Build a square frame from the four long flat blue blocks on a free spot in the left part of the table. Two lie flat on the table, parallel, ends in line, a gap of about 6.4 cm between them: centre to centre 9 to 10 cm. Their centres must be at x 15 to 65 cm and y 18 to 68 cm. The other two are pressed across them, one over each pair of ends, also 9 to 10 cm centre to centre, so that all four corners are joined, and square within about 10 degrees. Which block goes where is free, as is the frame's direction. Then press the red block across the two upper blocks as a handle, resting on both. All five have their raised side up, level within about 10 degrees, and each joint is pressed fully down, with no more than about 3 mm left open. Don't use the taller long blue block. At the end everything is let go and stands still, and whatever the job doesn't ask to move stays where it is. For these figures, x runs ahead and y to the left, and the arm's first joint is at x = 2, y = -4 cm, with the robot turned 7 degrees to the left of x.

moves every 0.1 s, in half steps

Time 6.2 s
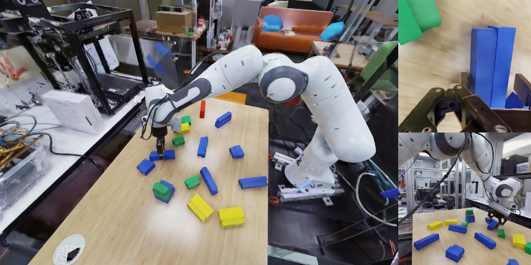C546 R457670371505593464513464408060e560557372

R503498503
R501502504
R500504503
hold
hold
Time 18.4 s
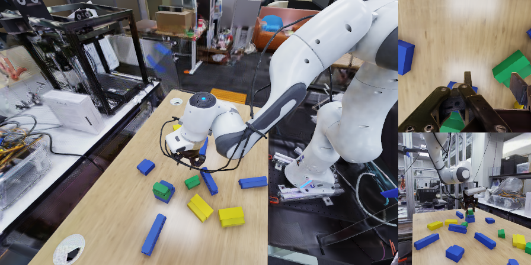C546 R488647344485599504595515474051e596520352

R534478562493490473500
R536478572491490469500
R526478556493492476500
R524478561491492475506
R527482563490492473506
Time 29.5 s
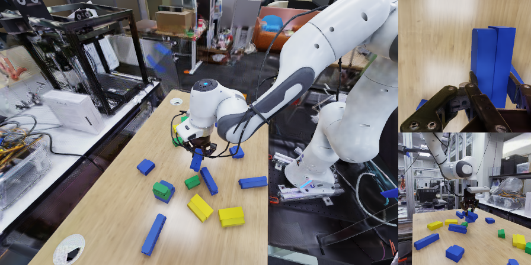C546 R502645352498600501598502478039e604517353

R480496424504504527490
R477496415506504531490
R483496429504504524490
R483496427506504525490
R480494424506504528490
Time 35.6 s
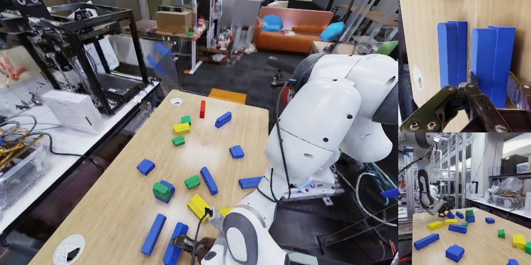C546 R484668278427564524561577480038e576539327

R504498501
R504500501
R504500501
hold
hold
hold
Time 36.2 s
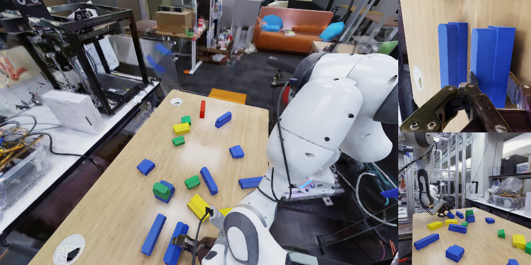C546 R485668278427564524561577480038e576539327

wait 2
R500506503
R501508504
R501508504
R500508503
R499506501500500500514
R497504500500500500507
R497504500500500500507
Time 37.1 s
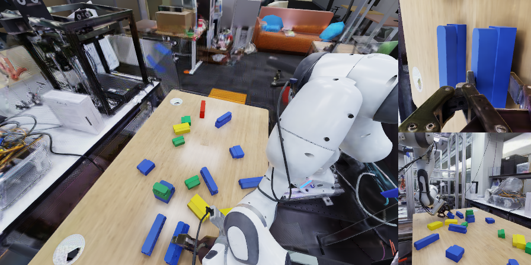C546 R485668279427564524561577480045e576538327

R497504500
R497504500
R497504500
R499504499
R499504499
R499504499
R499504499
R504502496
R511502494
R516500493
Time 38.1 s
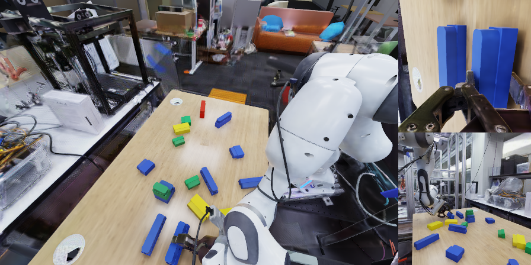C546 R485668279427564525561577480045e576538327

R520498491
R521496490
R525494491
R530492490
R530492493
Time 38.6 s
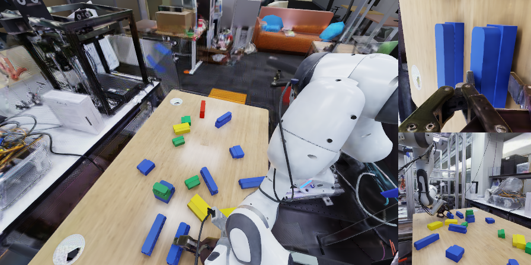C546 R487668278427564524561577481045e577538326

R527492496
R521492498
R516492501
R514492503
R514492503
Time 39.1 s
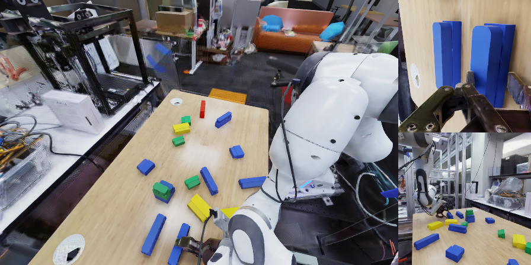C546 R488668277427564523561577481045e577538326

R513492501
R509492503
R503492503
R499494504
R497496503
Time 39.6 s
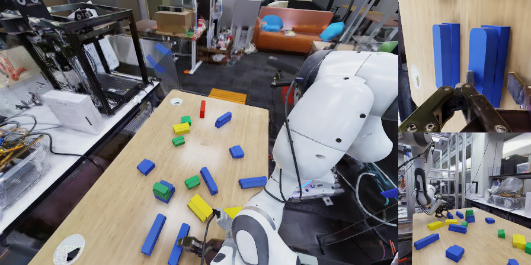C546 R490668277427564524561577480045e578537326

hold
hold
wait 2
R501460499
R506420497
R514402520496490490500
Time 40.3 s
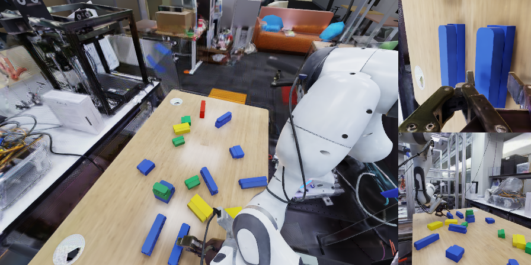C546 R490663277428564525561577479045e581534328

R526400545494480480500
R537432573493470470500
R544460594491466463500
R539482575494474472500
R540494570496472470500
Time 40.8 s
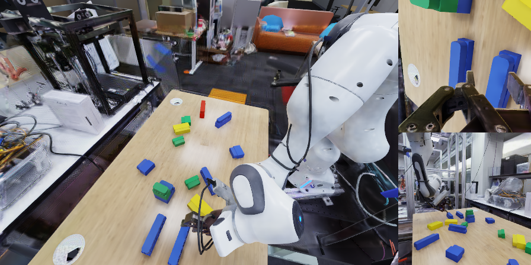C546 R494653289436576513575565486045e592524339

R543498565496470468500
R533498544494474475500
R529494556496472473506
R532492559496470473506
R526492548497474477500
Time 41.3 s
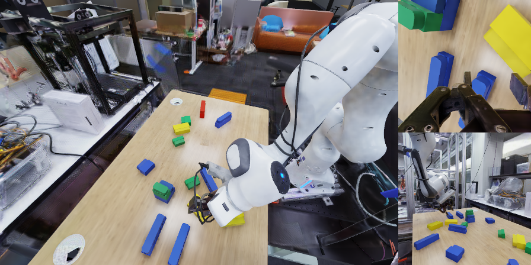C546 R500654299450586505586551495052e596521344

R514488531496482487500
R516488527496482487500
R516488524496480487500
R516488532497478486500
R514488537497478486500
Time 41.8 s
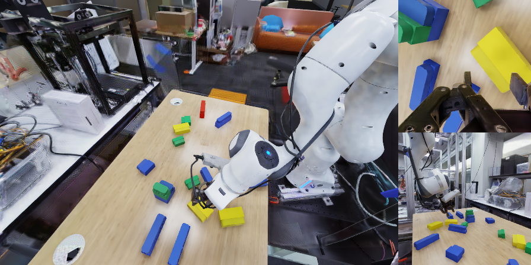C546 R504654307462592500592538504052e600519347

R509486525497482492500
R507484527499480493500
R509484528499480493500
R512486542501476487500
R510486541501478490500
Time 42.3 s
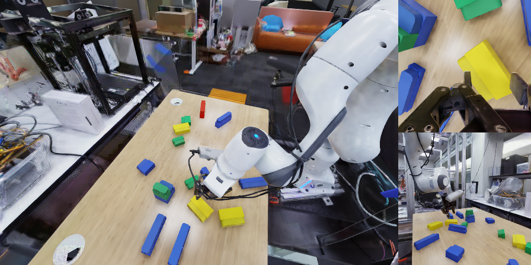C546 R508654314472596496595528513052e605517347

R504484530503484494500
R509484542504480487500
R517486559507472479500
R509484551506476483500
R505480555506476483506
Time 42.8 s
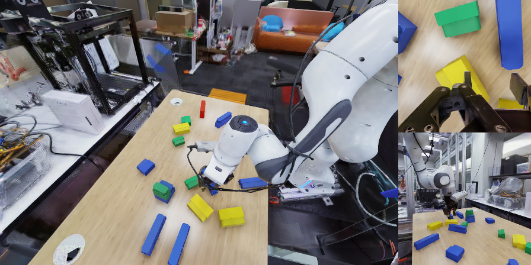C546 R513655322483599496596517523052e609516347

R500480551506476483506
R500482551507476482500
R489482537503482489500
R483494528501486493500
R482502521501488496500
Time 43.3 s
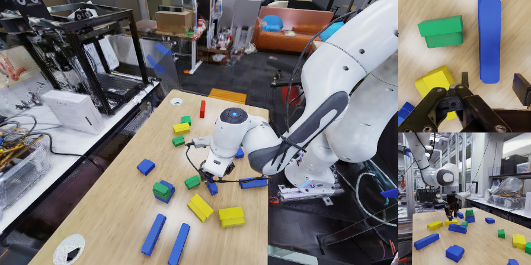C546 R518655331495600498594505534058e610516348

R483508520501488496500
R480512520501490496500
R478514520501490496500
R476516519503490497500
R473516519503490497500
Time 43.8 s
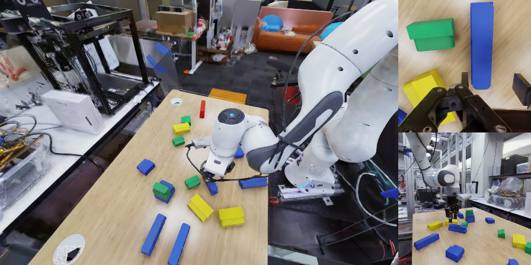C546 R520657333499600499593501538058e609516348

R472514517503490497500
R470510516501492499500
R469506512500494500500
R466502509
R466500506
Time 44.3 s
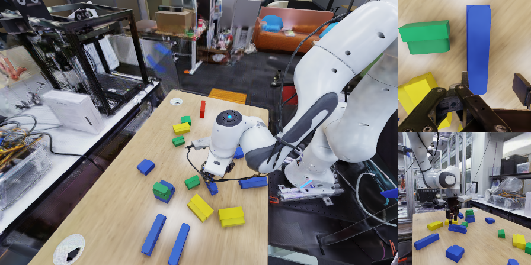C546 R521659334501600500592499539058e607516349

R466498506
R466498506
R472500506
R480502503
R490502501
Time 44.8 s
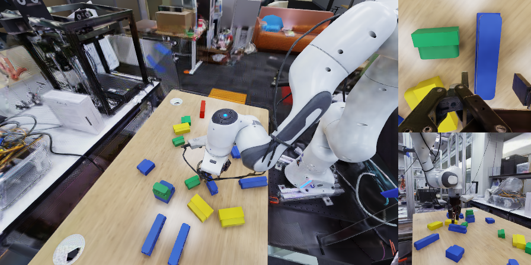C546 R517659335500600500591500541058e605517350

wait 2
R503498500
R503496500
R503496500
R503496500
R503496500
R503496500
R503496500
R503496500
R503496500
R503498500
R504498499
R504498499
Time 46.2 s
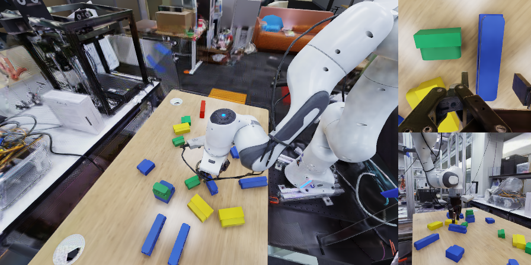C546 R516659335500600500591500541058e604517350

R504500499
R504500499
R504502499
R504502499
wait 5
R499522499
R500540500
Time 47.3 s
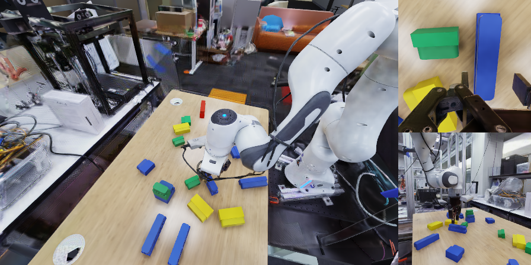C546 R517659336500600500591499542058e604517350

R499552499
R494548497
R491550497
R487546499
R486544500
